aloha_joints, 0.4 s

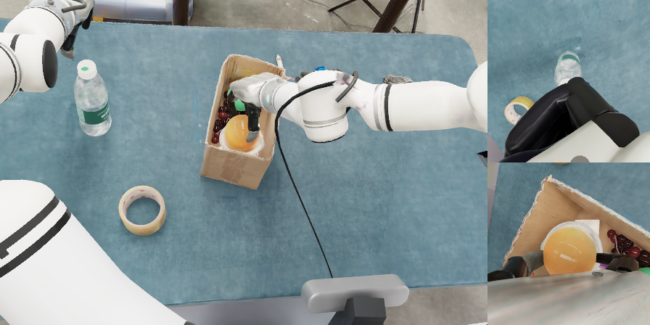R joints 103 -88 14 -68 61 42 -92, 445 55 141, -36 14 -92, 90 32 -30, 59, tips -5 90 126, -20 137 149, -16 82 75, -38 83 72, -49 78 67. L joints -72 -41 3 -87 35 15 20, 526 353 286, 0 0 -100, 95 -31 0, 59, tips 6 82 127, 31 133 149, 25 75 72, 42 70 77, 58 68 66. Camera 9 204 880, 43 -17 -89, -7 -99 15
[-1.255, -0.723, 0.057, -1.523, 0.614, 0.270, 0.342, 0.58, 0.006, 0.082, 0.127, 0.031, 0.133, 0.149, 0.025, 0.075, 0.072, 0.042, 0.070, 0.077, 0.058, 0.068, 0.066, 1.806, -1.537, 0.253, -1.183, 1.068, 0.726, -1.613, 0.56, -0.005, 0.090, 0.126, -0.020, 0.137, 0.149, -0.016, 0.082, 0.075, -0.038, 0.083, 0.072, -0.049, 0.078, 0.067]

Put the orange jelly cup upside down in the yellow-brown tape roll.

[-1.255, -0.723, 0.057, -1.523, 0.614, 0.270, 0.342, 0.64, 0.006, 0.083, 0.127, 0.031, 0.132, 0.149, 0.025, 0.075, 0.072, 0.042, 0.070, 0.077, 0.058, 0.068, 0.066, 1.865, -1.336, 0.336, -1.266, 1.286, 0.806, -1.796, 0.12, -0.005, 0.090, 0.126, -0.020, 0.137, 0.149, -0.016, 0.082, 0.075, -0.038, 0.083, 0.072, -0.049, 0.078, 0.067]
